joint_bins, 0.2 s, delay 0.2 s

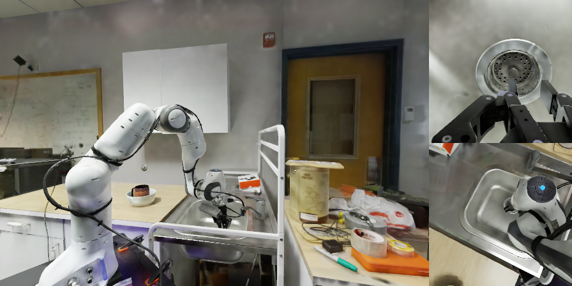R joints -16 38 6 -124 -14 169 4, 574 -86 -92, 14 -1 -99, 6 100 0, 34. Camera -138 -680 428, 74 67 -4, 67 -74 -1

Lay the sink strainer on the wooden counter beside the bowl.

128 127 128 128 128 128 128 99
